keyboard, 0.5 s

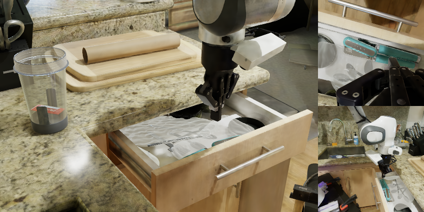R 122 407 745, 0 100 1, -66 1 -75, 0. Camera 590, 0 46 89, 100 0 0

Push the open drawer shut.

> d45 f25 s67 k2 e11 l2
